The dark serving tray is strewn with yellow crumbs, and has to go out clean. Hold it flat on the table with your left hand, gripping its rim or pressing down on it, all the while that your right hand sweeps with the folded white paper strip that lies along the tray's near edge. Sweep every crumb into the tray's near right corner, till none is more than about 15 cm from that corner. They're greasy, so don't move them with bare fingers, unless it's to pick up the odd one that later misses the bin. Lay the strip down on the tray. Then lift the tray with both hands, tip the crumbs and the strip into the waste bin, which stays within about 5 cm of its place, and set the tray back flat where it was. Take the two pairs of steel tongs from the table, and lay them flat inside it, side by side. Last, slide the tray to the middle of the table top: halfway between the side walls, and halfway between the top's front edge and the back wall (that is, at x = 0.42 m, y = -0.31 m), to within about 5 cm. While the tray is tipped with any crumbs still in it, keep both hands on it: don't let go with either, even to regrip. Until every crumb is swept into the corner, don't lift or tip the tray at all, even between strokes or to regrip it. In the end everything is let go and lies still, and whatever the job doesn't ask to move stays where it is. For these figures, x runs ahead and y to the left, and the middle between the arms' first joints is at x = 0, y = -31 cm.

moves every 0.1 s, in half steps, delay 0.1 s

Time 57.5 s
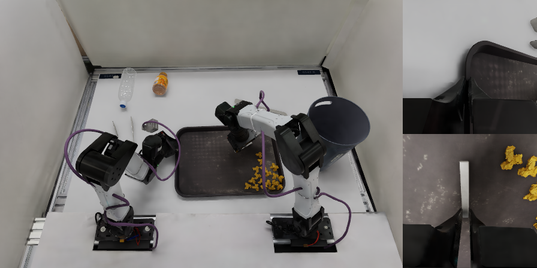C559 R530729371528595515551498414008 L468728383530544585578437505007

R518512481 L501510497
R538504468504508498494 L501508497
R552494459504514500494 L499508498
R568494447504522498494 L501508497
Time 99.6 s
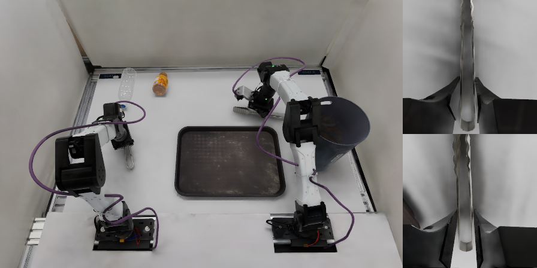C559 R562731416480598502515501599021 L415729378486592536594500535021

R500498500500500500480 L502500499499502498480
R500498500500500500480 L502500499500502500480
R501486497502500499490 L502488499
R500472500505500498490 L502478499
R499442498510502498490 L504454498
R498410496516504497490 L506430499
R491398475514518498490 L529416496501504497490
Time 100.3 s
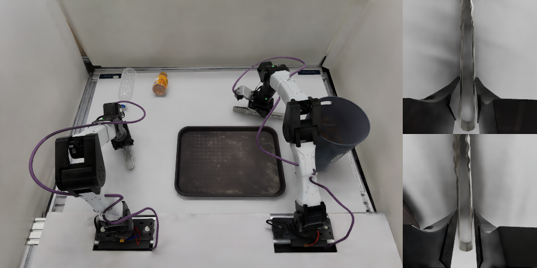C559 R562731416480598502515501599021 L416729377487593533594501535021

R484394455515532500490 L548406498505504498490
R482416440509544500490 L573418498509506496490
R473446440507548501490 L589434493509508496490
R472468458507542501490 L576452492509504496490
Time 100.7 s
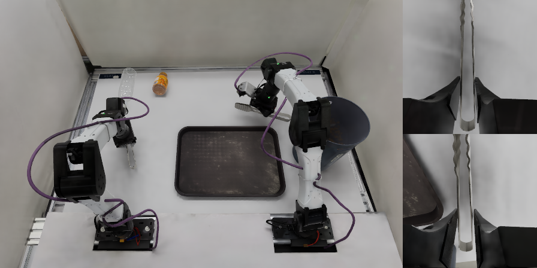C559 R561719407480598507530499595021 L425721375490594533595499531021

R473482460505542502490 L573460491509502496490
R476480461505544502490 L573466491509500496490
R479474463507540501490 L570470490509502496490
R476468462508542503490 L578472487509502496490
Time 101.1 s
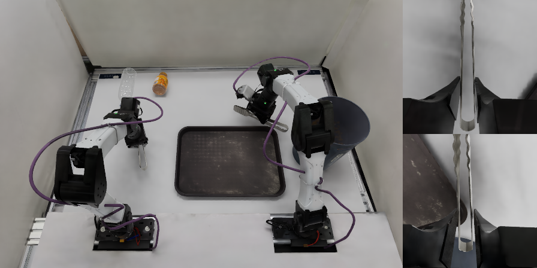C559 R558721398480598506546504589021 L437719373494594534596496527021

R474468461510542502490 L579474484509502496490
R476472462508540503490 L572476485507500497490
R475476459508542503490 L576478483506500495490
R474476457508544503490 L576478483508500494490
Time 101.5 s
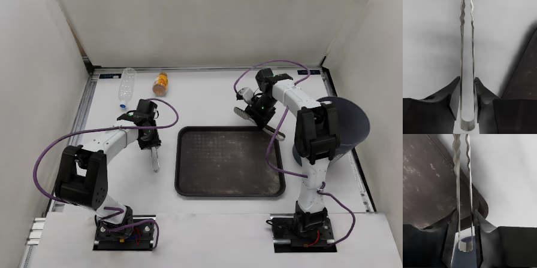C559 R555720391480598509561505579021 L449718370497594535597494523021

R477478460507542501490 L570478486509500496490
R476476461508542503490 L578478487508500494490
R476478461508544503490 L579476491508500494490
R478482462508542503490 L572476494508500494490
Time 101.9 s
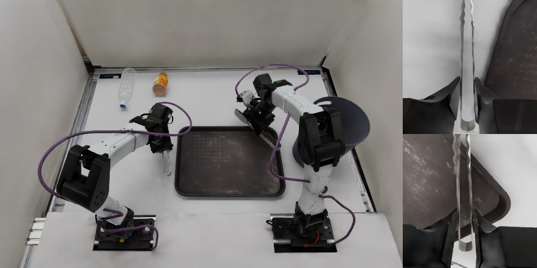C559 R551719383480597510574508567021 L461718366501594535598492519021

R477482458506542504490 L580476497508500494490
R475482459506544504490 L585476499508500494490
R478484462505542502490 L580476501509500496490
R479484459505544502490 L585476499508502494490
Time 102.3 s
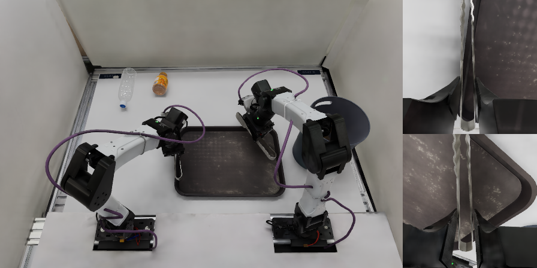C559 R548719375480597511584511553021 L473718363504593535598490515021

R478486457506544504490 L585476499510500493490
R480488461507542501490 L580476501510500493490
R478486457506544504490 L585478499510502493490
R477486458508546503490 L588480500509502491490
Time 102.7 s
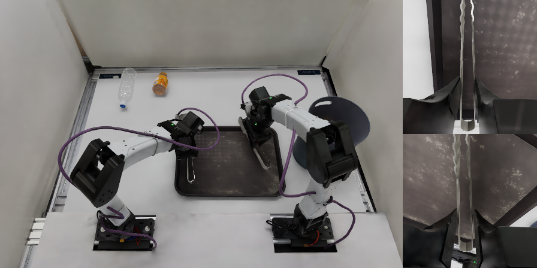C559 R544718367481597513592513538021 L485718360507593535599488512021

R481490463507542501490 L579480504510500493490
R479498459505546502490 L579490504509500491490
R476506461506550504490 L575498506509500491490
R483510468505542502490 L562494511509500491490
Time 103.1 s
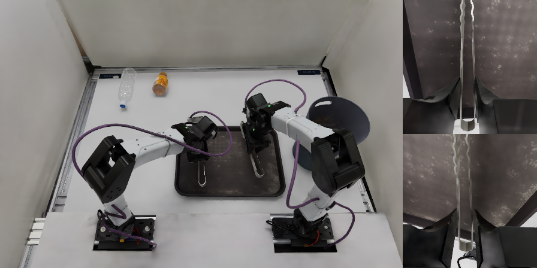C559 R541718359482597514597515520021 L495720358509593535599487509021

R483520481507538501490 L553498516511500491490
R483524501510532502490 L542496520513500490490
R485532505511530500490 L538498522513500490490
R487528506511524500490 L535498519512500492490
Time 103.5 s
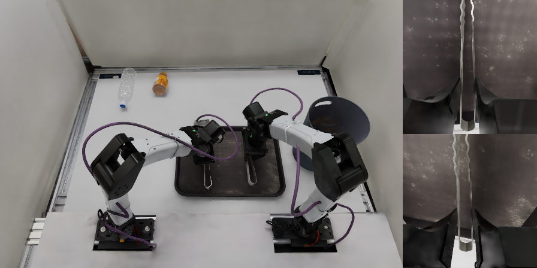C559 R538722355483597515599516506021 L499723358511593535598485509021

R489526509510520498490 L528502514510500493490
R492526510510516498490 L525502513511500495490
R495526509507514497490 L521500512511500495490
R498530505506510495490 L518506510509500496490
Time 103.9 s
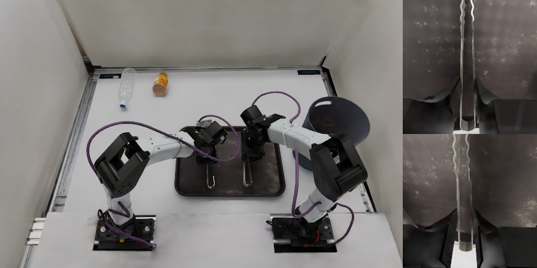C559 R536724356483597518598518499021 L502725359513592536598483508021

R500532504505508496490 L514510507507500497490
R499532503504506494490 L511514506506500499490
R499528503504504494490 L511512506506500499490
R501522502506504495490 L509504505506500499490
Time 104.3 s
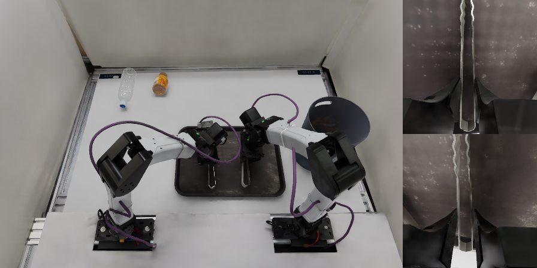C559 R535727356483597518598518498021 L503728359513592536598483508021

R503518503506504495490 L509498505507500497490
R505514502506504495490 L507494506507498497490
R503512503506504495490 L507494506507498497490
R503510503506504495490 L506492504506500499490
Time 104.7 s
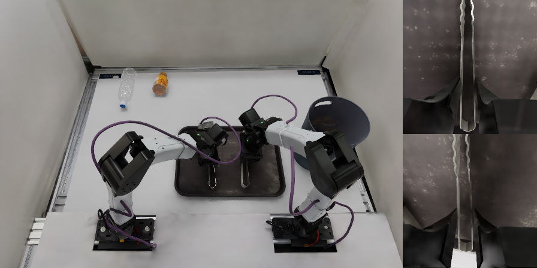C559 R535728356483597518598518498021 L503728359514592537598482508021

R505510502506504493490 L506492504
R504508500504504494490 L503492503
R503504503 L504492505
R502502504 L502492504
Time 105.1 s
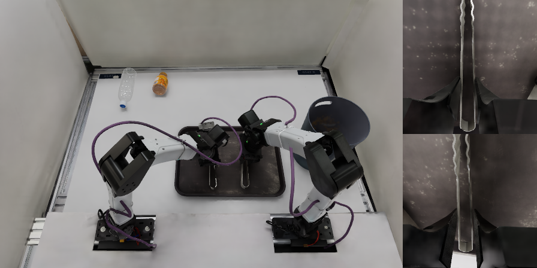C559 R535729356485597520599516497021 L504728359513591539598483507021

L502494504
L501494502
L503494501
L503494501
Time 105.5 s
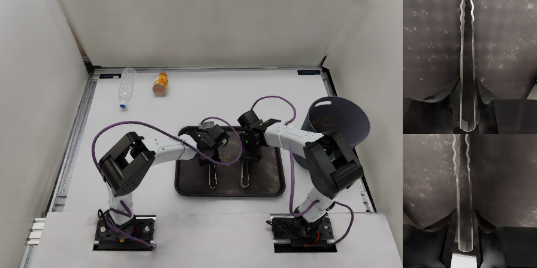C559 R535729357486597521599515496021 L504728359513591539598483507021

L503494501
L503494501
L503494501
L503494501
L503494501
L503496501
L503496501
L503496501
L501496502
L501496502
L503496501
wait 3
R499500498500498500540 L500498500499500498540
R499500498500498500540 L500498500499500498540
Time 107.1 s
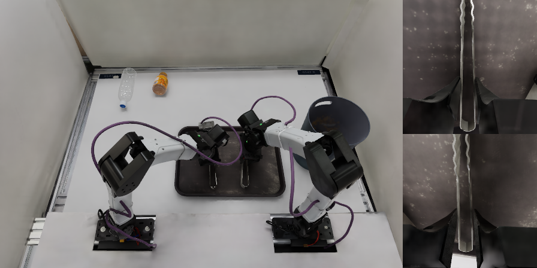C559 R535729357486597521599515496024 L504728359513591539598482507024

R499500498500500500540 L500498500500500500540
R502500499500500500514 L500502500498500501515
R502500499500500500511 L499506498498500501511
R502500499500500500506 L499506498498500501506
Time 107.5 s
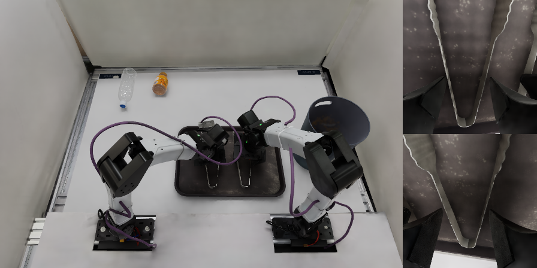C559 R535729357486597521599515496071 L504727360514591540598481507072

L499506498
L499506498
L499506498
R504476498 L497492499
R506452499 L495480498
R508418499 L486450498
R507386506503498503500 L477422497
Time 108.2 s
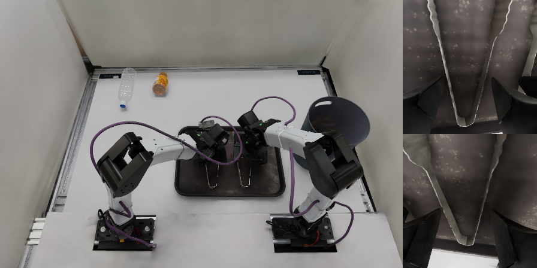C559 R537727355488598517599513496072 L504726360514591540598482507072

R498390501507486497500 L452414495499500503500
R496416482508476490500 L431422492500502504500
R501452469503474483500 L416450489498502510500
R501476462505470478494 L403474484496502515500
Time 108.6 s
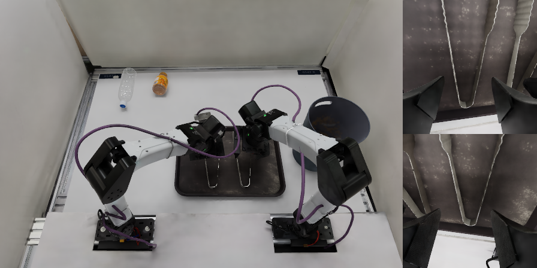C559 R535715354488597519599512504072 L499711361517588544597478508072

R498480472509470476494 L394496475493504519500
R496478482512472479495 L390508471491506519500
R495480485514470478500 L388504471493506519500
R496480486514470478500 L392498474494508516500
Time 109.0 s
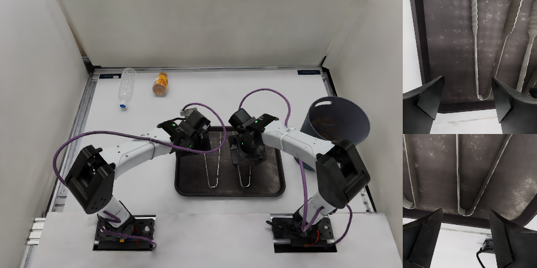C559 R534716347495598517598502520066 L486707361512589544598482508072

R497480488515472480500 L398500474494508516500
R494482487515470480494 L398500474494508516500
R494484487514470478494 L397504472492508517500
R494486487514472478500 L401506470492508517500
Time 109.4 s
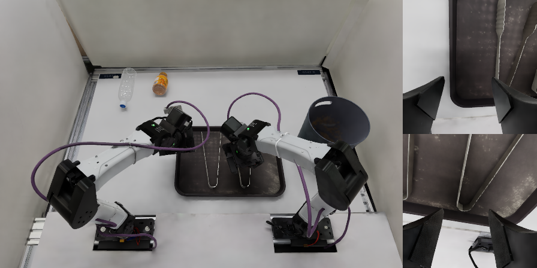C559 R533716342500598520593492535061 L472702360509588547599485508072

R495488485514472478500 L399504471491508515500
R496490486513472476500 L401504470491510515500
R497492488513472476500 L404506471490510516500
R496494486513472475494 L405506468490512516500
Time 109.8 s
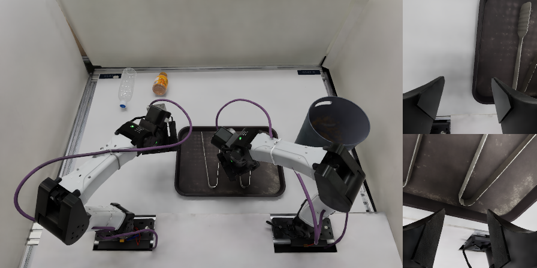C559 R531716338505597524586483549060 L458698360505587549599489509072

R496496486513470475494 L406508468490512516500
R496494486511472475495 L411510468489512514500
R494492487513470475500 L411508468489512514500
R494492487513470475500 L414508469488514512500
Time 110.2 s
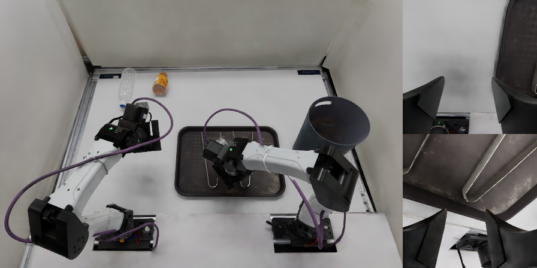C559 R530717333510595528575474561054 L443694359500586551599494509072

R491490489513472476500 L419510471487514510500
R489490485514468474494 L433510473488514508500
R487490482515464471494 L449508475490514507500
R485492476516458468493 L473510479491514504500
